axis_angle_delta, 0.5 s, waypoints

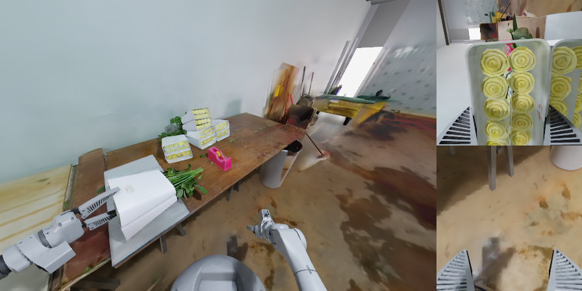R 416 -242 -215, 47 -2 -88, -1 -100 1, 119. L 344 422 170, 83 -52 -17, -12 14 -98, 104. Base. Camera 51 24 642, 84 -1 -55, 0 -100 2

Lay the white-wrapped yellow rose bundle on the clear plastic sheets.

right position: 0.0 0.0 0.0; gripper: 12.0
left position: -0.4 0.2 -0.7; rotation: 0.30 0.52 -0.80 0.7; gripper: 6.4
base: 0.0 0.0 0.0
